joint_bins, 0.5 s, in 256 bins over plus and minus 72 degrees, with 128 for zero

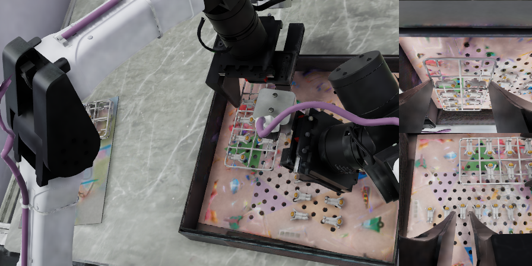R joints 35 95 42 10 -42 -34, 248 -10 60, 5 86 -51, 100 -5 2, 19. L joints -31 136 120 -74 0 -27, 359 70 51, -2 0 -100, -6 -100 0, 76. Camera 2 -200 718, 36 44 -82, 21 -90 -39

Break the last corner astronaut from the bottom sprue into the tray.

143 151 156 129 138 139 53 128 128 128 128 128 128 105
